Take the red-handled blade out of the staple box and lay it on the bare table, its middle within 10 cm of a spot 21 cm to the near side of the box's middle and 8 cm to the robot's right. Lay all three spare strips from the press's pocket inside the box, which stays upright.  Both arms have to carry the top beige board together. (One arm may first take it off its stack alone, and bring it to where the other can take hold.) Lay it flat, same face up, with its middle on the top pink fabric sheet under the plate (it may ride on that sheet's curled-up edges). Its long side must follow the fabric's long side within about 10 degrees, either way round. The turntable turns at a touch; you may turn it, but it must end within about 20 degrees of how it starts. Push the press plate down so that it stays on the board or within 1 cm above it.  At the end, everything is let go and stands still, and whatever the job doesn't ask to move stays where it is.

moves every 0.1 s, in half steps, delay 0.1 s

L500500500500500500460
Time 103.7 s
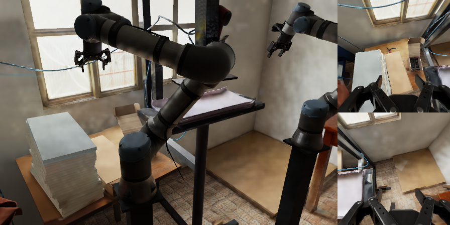C523 R659570638481590540591501540088 L416567528479589542590500544088

L500500500500500500460
L500500500500500500460
hold
L500500500500500500460
L500500500500500500463
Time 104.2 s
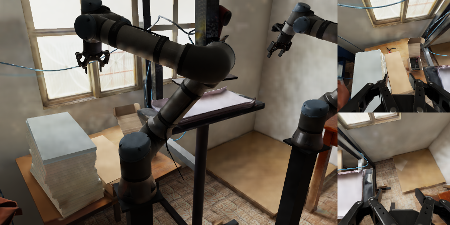C523 R659570638481590540591501540088 L416567528479589542590500544054

L500500500500500500476
L500500500500500500476
L497504505498500499487
L491512518498504495500
L483528539495508488500
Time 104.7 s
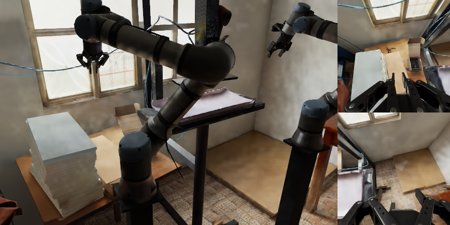C523 R659570638481590540591501540088 L416567528480589542590500544023

L475548566493512483500
L471574597487518476500
L471604628483522472500
L479638657476526466500
L496672683471530464500
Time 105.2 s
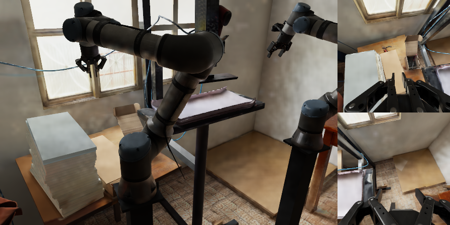C523 R659570638481590540591501540088 L412575539491592538592493538023

L503644648476524473500
L524670661471526473500
L548700670468528474500
L545666635475522479500
L572702649468526478500
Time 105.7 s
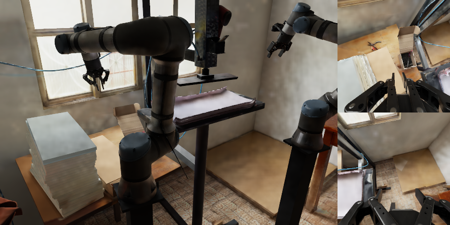C523 R659570638481590540591501540088 L413600563511596524595482527023

L601732649466528479500
L587690618472522484500
L614720618468526484500
L588662580476518490500
L612692581471522490500
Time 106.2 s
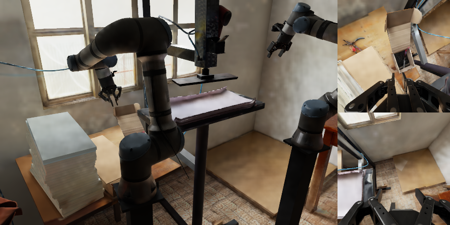C523 R659570638481590540591501540088 L426630584523597507595476518023

L631712575469524491500
L608674557475520492500
L619684549474520494500
L618678535476518495500
L612666526478516496500
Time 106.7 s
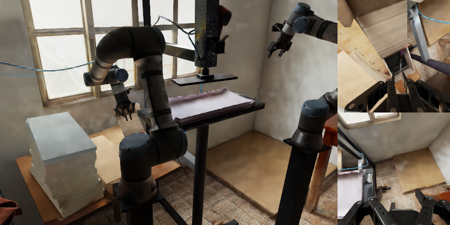C523 R659570638481590540591501540088 L442658594527596490596474511023

L593634519481514498500
L564592511487510498500
L538554505493506501500
L521528503
L510514503
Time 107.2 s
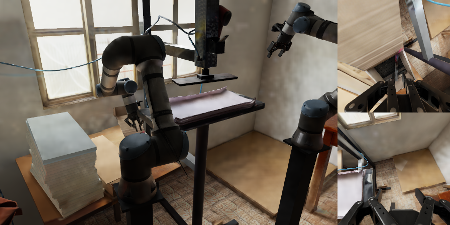C523 R659570638481590540591501540088 L455676596528594480596473507023

L504508502
L502504501
hold
hold
hold
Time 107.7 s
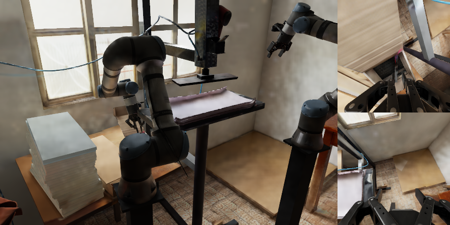C523 R659570638481590540591501540088 L456678596527594479596474507023

hold
L512542490498502499500
L534618467496502498500
L545658453494504499500
L542640456494504499500
L530600466
L518556477
L511528487
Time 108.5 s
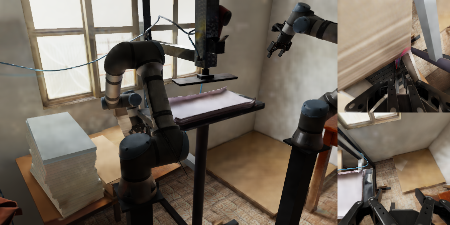C523 R659570638481590540591501540088 L461695592527593477596474506023

L505514494
L502506496
hold
hold
L499494502
